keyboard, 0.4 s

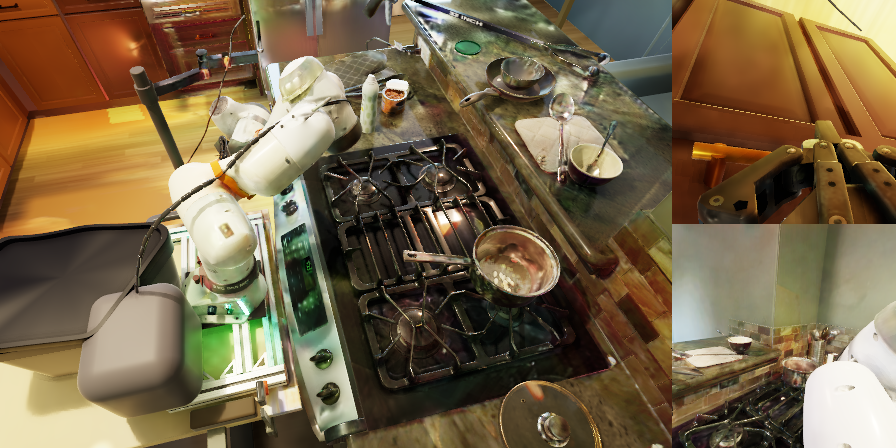R -258 1045 1052, 25 93 27, -52 -11 85, 1. Camera 1105, 0 80 60, 100 0 0

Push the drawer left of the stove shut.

> d14 w2 i1 l2 x1
